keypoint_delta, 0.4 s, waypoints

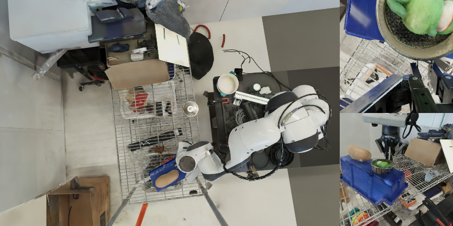R 71 1365 -114, 0 100 1, -72 1 -69, 18. Camera 1524, 0 100 9, 100 0 0

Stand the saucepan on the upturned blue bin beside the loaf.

R499496501520500514485501480
